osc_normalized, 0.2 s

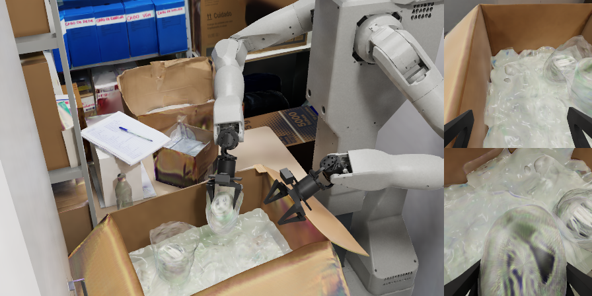R 547 250 218, 23 52 -82, 91 -41 0, 65. L 436 405 301, 86 8 -50, 9 -100 1, 89. Camera 905 1509 1391, -22 -78 -59, -96 27 0

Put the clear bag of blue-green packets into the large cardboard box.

[0.005, 0.000, -0.164, -0.028, 0.020, 0.013, 0.12, 0.000, 0.000, 0.000, 0.000, 0.000, 0.000, -0.98]
